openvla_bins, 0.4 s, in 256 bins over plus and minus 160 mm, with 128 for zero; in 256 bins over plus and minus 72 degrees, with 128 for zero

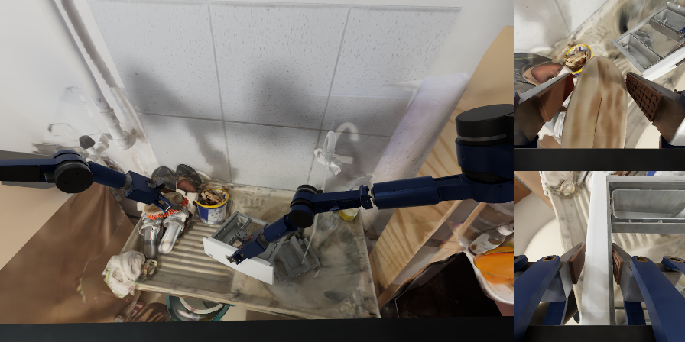R -76 285 756, -57 53 63, 47 -42 78, 30. L -282 102 778, 49 37 79, 52 61 -60, 66. Base. Camera 844, 0 -71 -71

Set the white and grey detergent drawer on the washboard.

94 143 122 127 111 119 0 128 129 128 128 128 128 186 128 128 128
